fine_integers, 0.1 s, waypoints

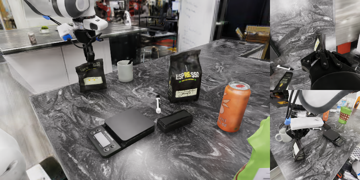R 447 283 130, 5 14 -99, 40 90 15, 8. Camera 36 -367 388, 65 60 -47, 66 -75 -3
44662,28273,13047,6500,30424,2385,830

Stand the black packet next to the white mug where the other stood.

44597,28364,12407,6354,30308,2725,5817
